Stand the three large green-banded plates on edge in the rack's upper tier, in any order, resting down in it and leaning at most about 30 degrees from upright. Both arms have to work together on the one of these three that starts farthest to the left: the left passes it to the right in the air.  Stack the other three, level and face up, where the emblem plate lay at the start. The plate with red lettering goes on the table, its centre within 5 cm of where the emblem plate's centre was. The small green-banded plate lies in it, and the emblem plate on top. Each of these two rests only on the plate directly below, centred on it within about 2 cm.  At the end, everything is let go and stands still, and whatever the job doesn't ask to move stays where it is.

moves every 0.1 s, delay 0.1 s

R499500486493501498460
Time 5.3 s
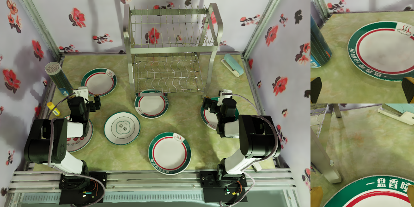C558 R576721394506544590599506491093 L411715392482538591598511515093

R498500473485502495460
R491491465485501491460
R483487463487499487476
R487496471488499488487
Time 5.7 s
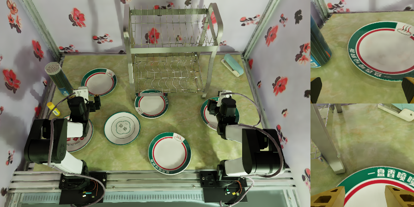C558 R573717388507550586600502491037 L411715392482538591598511515093

R485504471488497486500
R482506472489496484500
R479499475493494485500
R479499474494493484500
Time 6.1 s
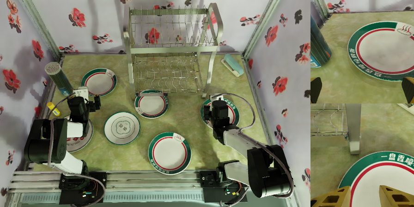C558 R564717380506557582600490499030 L411715392482538591598511515093

R482502471493494482500
R488503475494496484500
R488503472494495483500
R489502471495495482500
